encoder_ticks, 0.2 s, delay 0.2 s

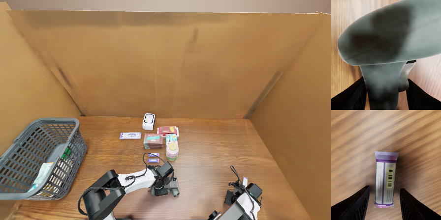R joints -56 69 23 -35 -6 -28, 118 -395 17, 18 -10 -98, -47 -88 0, 42. L joints -51 99 51 -33 6 31, 177 -8 28, 3 -20 -98, -99 -15 0, 49. Camera -45 -14 913, 71 0 -71, 1 -100 1
1415,2837,2315,1649,1981,1724,42,1472,3175,2634,1677,2118,2398,49

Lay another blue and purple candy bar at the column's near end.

1415,2839,2314,1651,1981,1728,24,1472,3175,2634,1677,2118,2398,43
